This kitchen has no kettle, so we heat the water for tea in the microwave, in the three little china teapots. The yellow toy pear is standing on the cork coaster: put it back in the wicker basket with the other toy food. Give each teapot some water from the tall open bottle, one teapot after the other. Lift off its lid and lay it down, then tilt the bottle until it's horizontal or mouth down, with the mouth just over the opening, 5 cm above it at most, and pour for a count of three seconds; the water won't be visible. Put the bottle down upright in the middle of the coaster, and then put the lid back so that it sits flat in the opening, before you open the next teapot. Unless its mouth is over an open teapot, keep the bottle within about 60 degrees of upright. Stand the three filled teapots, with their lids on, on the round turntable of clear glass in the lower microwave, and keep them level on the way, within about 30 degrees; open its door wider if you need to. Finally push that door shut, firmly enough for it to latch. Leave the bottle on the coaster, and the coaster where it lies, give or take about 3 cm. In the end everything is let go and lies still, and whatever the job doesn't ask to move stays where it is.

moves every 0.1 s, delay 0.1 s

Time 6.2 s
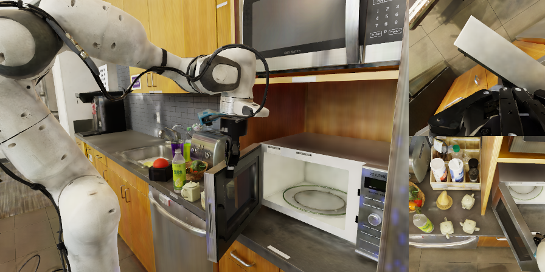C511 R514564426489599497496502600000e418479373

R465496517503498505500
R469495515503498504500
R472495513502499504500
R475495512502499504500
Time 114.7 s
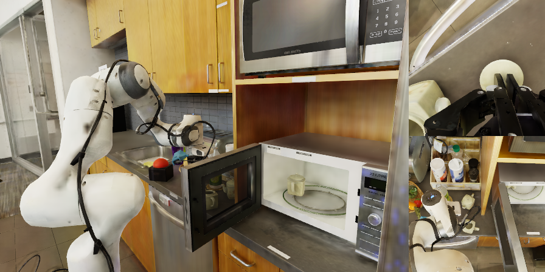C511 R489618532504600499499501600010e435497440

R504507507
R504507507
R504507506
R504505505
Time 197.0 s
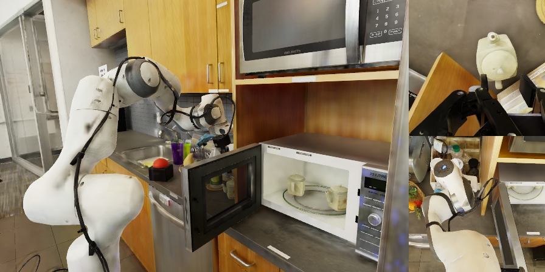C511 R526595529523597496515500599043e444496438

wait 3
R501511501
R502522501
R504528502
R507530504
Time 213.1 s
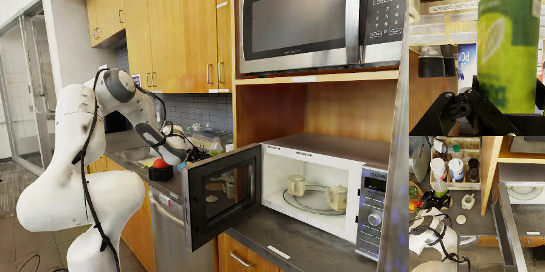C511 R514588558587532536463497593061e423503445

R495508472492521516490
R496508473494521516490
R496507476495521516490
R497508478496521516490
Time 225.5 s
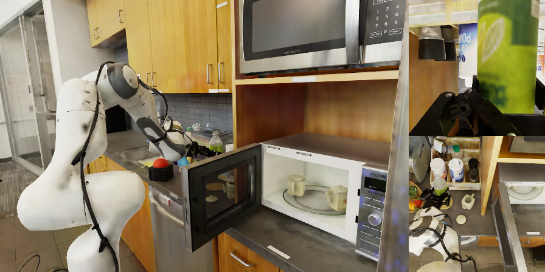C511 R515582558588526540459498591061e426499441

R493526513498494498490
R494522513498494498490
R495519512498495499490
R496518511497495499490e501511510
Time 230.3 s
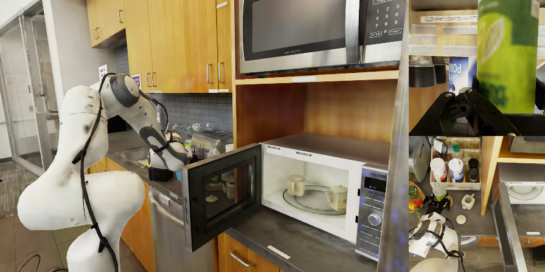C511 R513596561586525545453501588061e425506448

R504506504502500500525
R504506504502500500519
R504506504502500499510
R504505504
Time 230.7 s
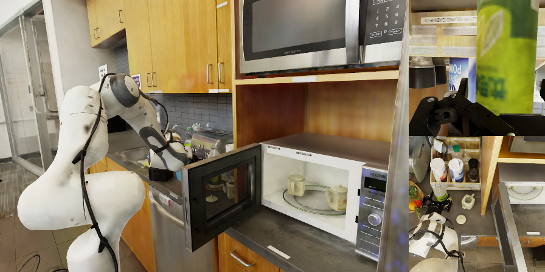C511 R513597561586526545454501589086e425506448

R504503505
R503500504
R502498503
R501497502
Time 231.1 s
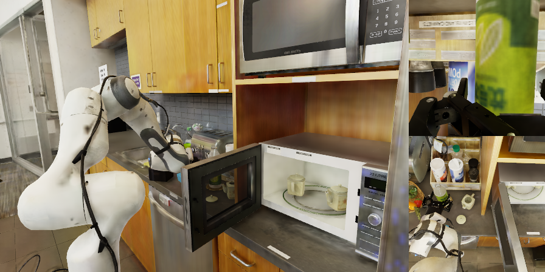C511 R514598562586525545453500589086e425508450

R500497500
hold
hold
R487496491
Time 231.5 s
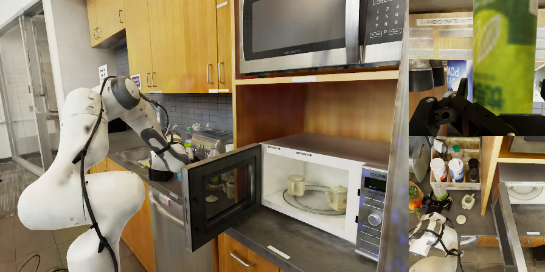C511 R514598562586524545453500588086e424508450

R474493485
R473492484
R464490477499501502500
R460487471499502503500
R462487469498503504500
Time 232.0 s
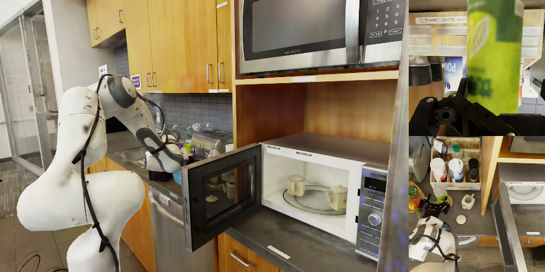C511 R507596561586522546452500588086e422506448

R464490467496507509460e503467467
R467493467492511514460e508469469
R476497470490514518460
R484499474489515521470
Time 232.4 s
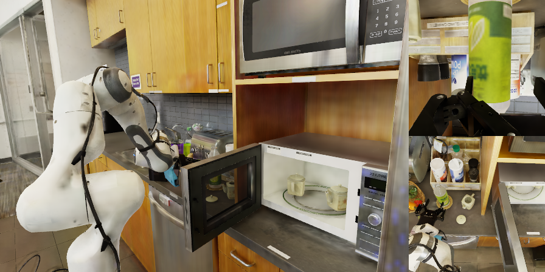C511 R498594556587529541458498591068e421501442

R491502476490515523479
R495504478490515523489
R497504479491514524500
R496505480492513524500
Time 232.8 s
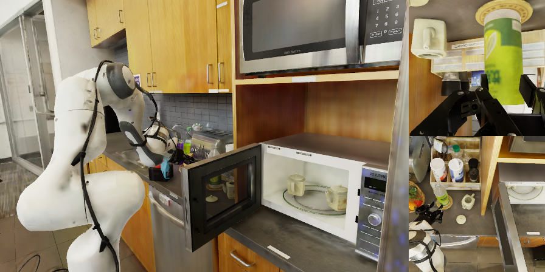C511 R496595551584549524474498596043e424497439

R495505478493513525500
R494505476494512525500
R494504473495512525500
R493504471496511526500
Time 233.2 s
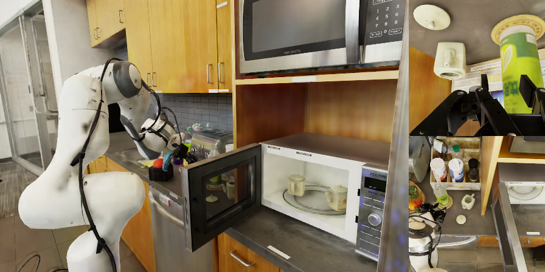C511 R497597546573567510488498599043e430495437

R493504469497511526500
R493504467498510527500
R493505463499509527500
R493505460499509528500
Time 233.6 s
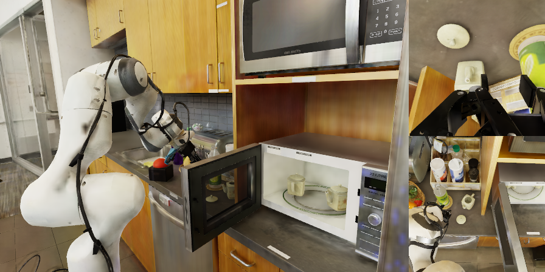C511 R499599539557582500502498600043e435493435

R492507458500508526500
R491508461501507524500
R489508465501505521500
R486505475501502515500
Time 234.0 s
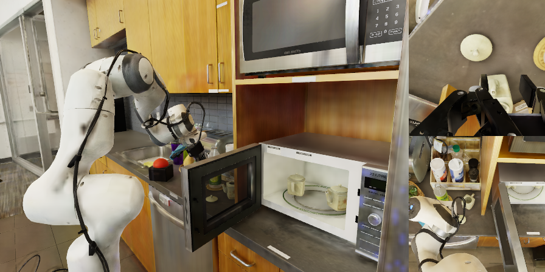C511 R502602529537593496513500599043e440491431

R486506483501500511500
R486508489501499508500
R487510492502499507500
R489510494502499507500
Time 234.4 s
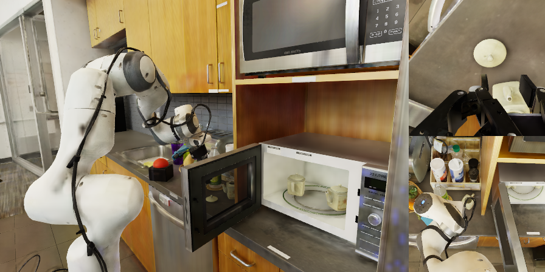C511 R502605524530595494516501599043e442490429

R491510495502499506500
R492510496502499506500
R492510497502499505500
R492510498502498505500
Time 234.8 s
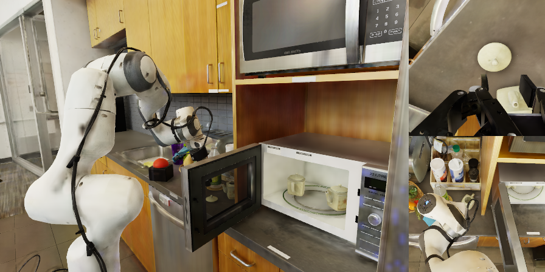C511 R502607523528596494516501599043e442490429

R492508499502498505500
R492506500502498504500
R492504501502498504500
R492503501502498504500
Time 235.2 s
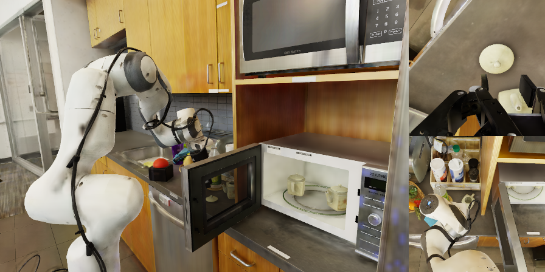C511 R502608522527596494516501599043e443490429

R492503501502498504500
R492503501502499504500
R493502500501499503500
R495501499
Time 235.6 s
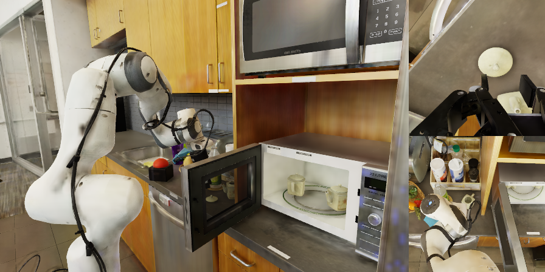C511 R501609523525597496515500599043e443490429

R497500499
R498499499
R499498499
R499498499
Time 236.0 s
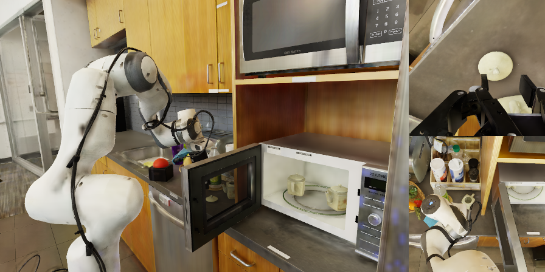C511 R500610523524597496515500599043e443490429

R499498499
R499498499
R499498499
R500498499
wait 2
R502512497
R504524496
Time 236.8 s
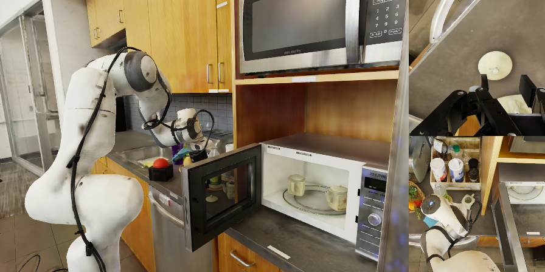C511 R500609522524597496515500599043e443490428

R506531496
R508535499
R508532502
R508528504
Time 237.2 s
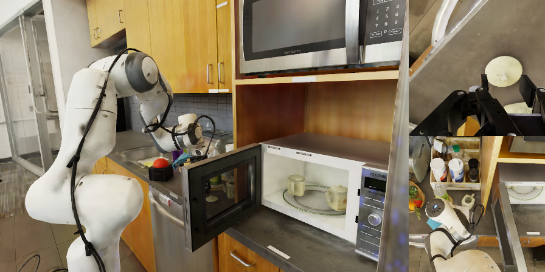C511 R500615520523597496515500599043e443490430

R506520506
R505513506
R504508506
R504506507
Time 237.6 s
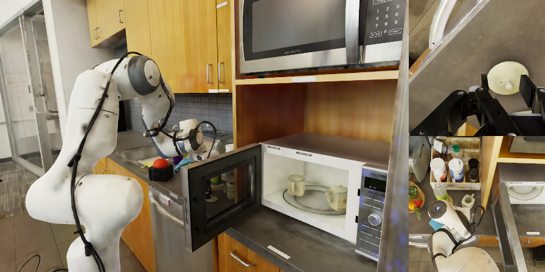C511 R501620519523597496515501599043e444492432

R504505507
R504505506
R504505506500500500460
R503505506500500500460
R503503505500500500460
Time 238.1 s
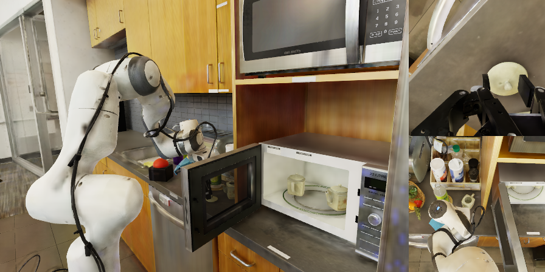C511 R501621520523597496515500599035e444493433

R502501503500500499470
R501500502500500499479
R500499500500500500489
R499499499500500500490
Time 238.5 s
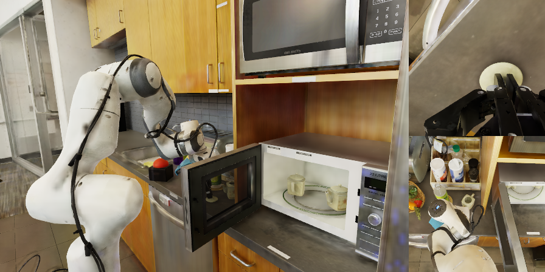C511 R502622521523597496515500599009e444494434

R499499499500500500490
R499499499500500500490
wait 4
R499483499
R499467499
R500446498
R500429496
R511434498
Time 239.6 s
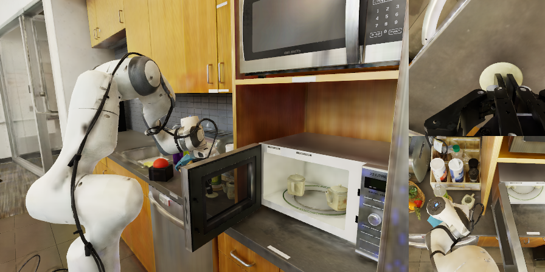C511 R503615523523597497515499599009e444492432

R523446500498498500490
R530464500498498499490
R539483503497498500490
R539495505
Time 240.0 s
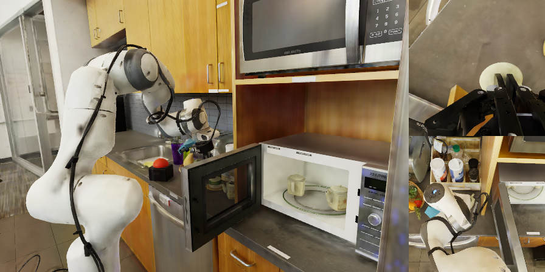C511 R508598524524597499514498599009e445489426

R537502507
R533505509498499500490
R525505508
R521504508
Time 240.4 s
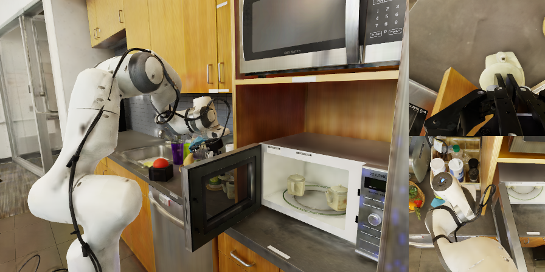C511 R518597526524597499512498599009e448491429

R518502507
R516501506
R515500504
R513500503
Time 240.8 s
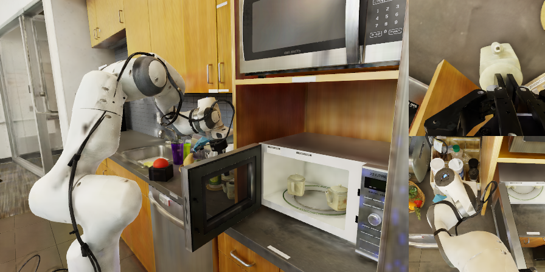C511 R523598527524597499512498599009e449493432

R513500503498499501490
R512501503
R510501502
R507501502
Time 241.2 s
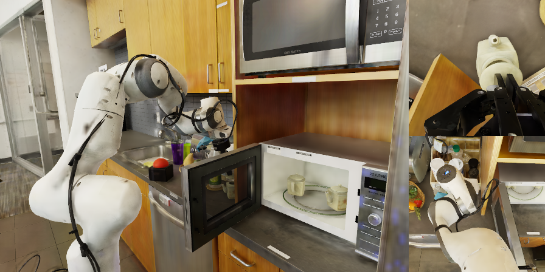C511 R526598528524597499511498599009e451494433

R504501501
R503500501
R502500500
hold
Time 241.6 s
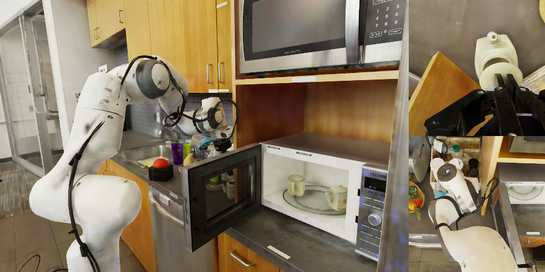C511 R527598529524597499511499599009e451495434

R502500500
R502501500
R502501500
hold
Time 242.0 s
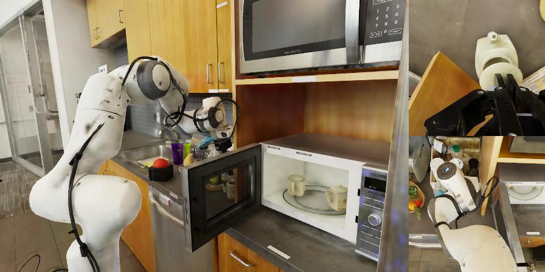C511 R527598529523597498511500599009e451496434

hold
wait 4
R499505500
R499510501
R499512501
